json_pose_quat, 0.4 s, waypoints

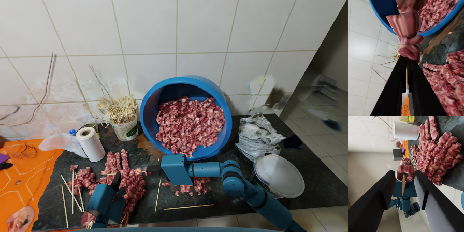R 382 83 249, 15 93 -32, -3 -32 -95, 29. L 393 227 199, 100 -8 0, -3 -33 -94, 2. Base. Camera 60 0 798, 77 -1 -63, 0 -100 1
{"right": {"position": [0.382, 0.083, 0.249], "rotation": [0.580, -0.811, 0.058, -0.053], "gripper": 0.029}, "left": {"position": [0.393, 0.227, 0.199], "rotation": [0.383, -0.562, 0.431, -0.593], "gripper": 0.002}, "base": [0.000, 0.000, 0.000]}

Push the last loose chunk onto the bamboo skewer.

{"right": {"position": [0.381, 0.070, 0.253], "gripper": 0.030}, "left": {"position": [0.392, 0.227, 0.198], "rotation": [0.382, -0.563, 0.431, -0.593], "gripper": 0.000}, "base": [0.000, 0.000, -0.001]}
